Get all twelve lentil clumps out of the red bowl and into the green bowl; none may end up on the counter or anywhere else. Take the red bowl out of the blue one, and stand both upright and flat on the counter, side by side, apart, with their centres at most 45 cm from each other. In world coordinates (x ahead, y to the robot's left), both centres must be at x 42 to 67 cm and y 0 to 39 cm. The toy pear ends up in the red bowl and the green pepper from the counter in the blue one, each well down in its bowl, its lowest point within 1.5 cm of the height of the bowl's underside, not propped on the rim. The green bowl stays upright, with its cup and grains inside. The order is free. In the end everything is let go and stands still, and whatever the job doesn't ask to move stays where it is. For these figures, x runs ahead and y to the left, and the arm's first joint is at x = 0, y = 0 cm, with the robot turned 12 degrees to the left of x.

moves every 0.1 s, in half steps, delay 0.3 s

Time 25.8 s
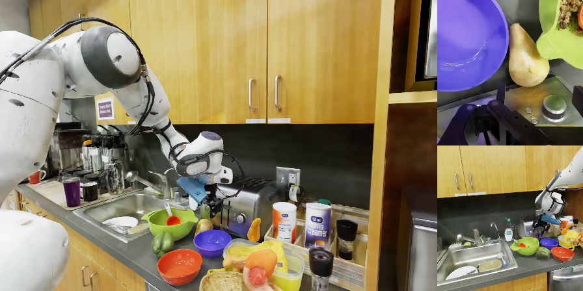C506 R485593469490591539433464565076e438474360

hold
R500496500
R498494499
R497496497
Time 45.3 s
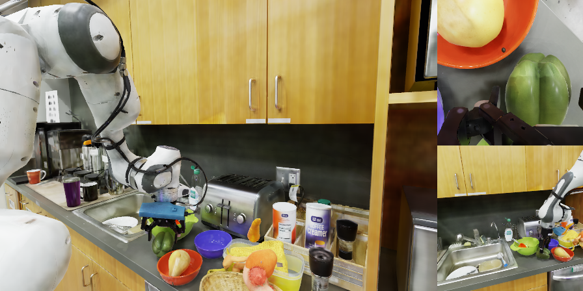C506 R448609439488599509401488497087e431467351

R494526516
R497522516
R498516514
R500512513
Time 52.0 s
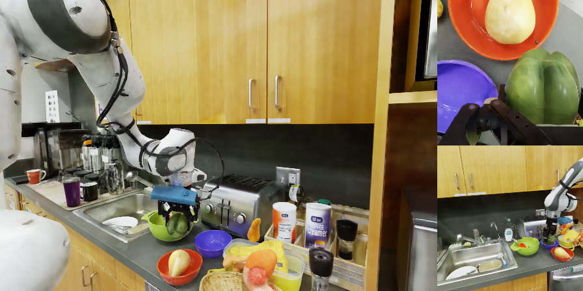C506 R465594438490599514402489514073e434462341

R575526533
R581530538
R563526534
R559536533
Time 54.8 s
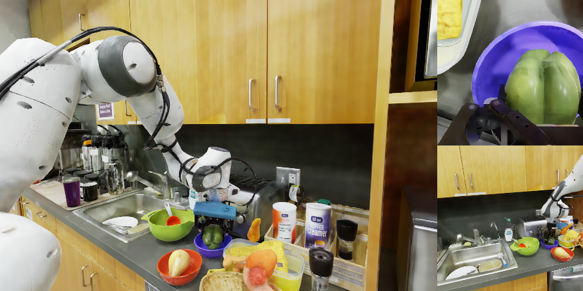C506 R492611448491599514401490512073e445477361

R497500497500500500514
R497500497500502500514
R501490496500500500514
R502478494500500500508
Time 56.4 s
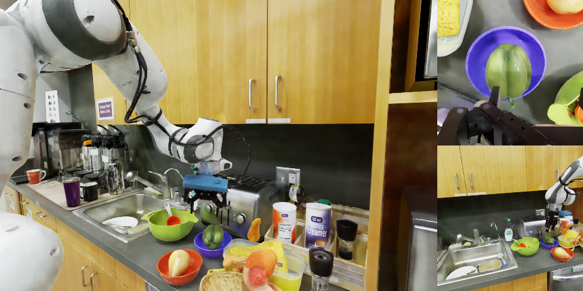C506 R483583442491598517401489510087e438463342

R497494476493504499500
R499492480493502499500
R497490485
R496490489
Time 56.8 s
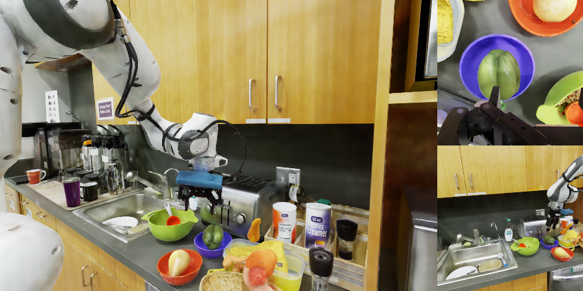C506 R481582439491598516401489511087e436461337

R497492495
R498496496
hold
hold
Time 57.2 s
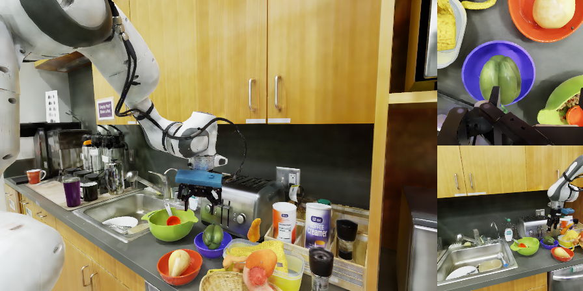C506 R481581437491599514401490511087e436461337

hold
hold
hold
hold
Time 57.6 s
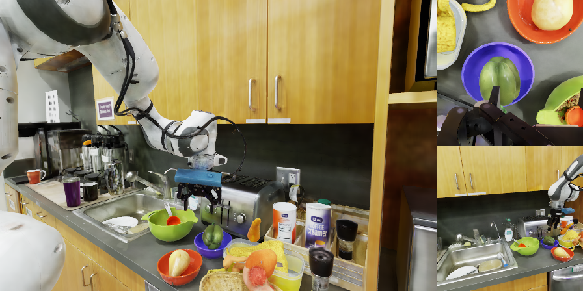C506 R481581437491599514401490512087e436461336

hold
hold
hold
hold
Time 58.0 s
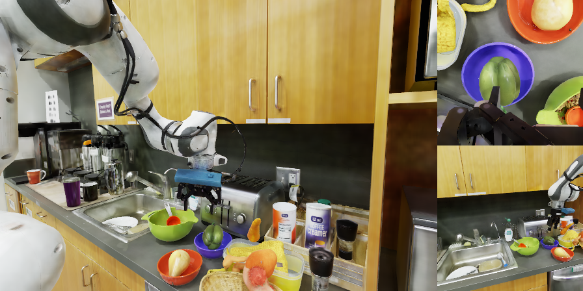C506 R481581437491599514401490512087e436461336

hold
hold
hold
hold
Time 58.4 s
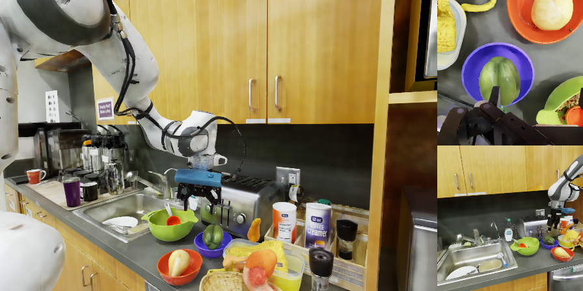C506 R481581437491599514401490512087e436461336

hold
hold
hold
hold
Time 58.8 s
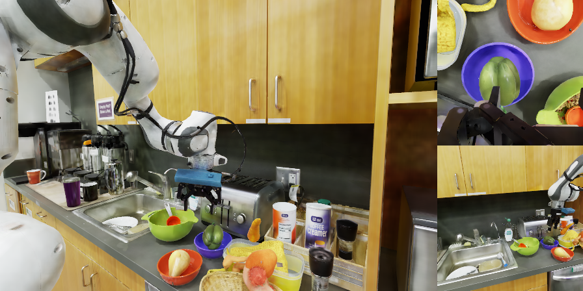C506 R481581437491599514401490512087e436461336

done
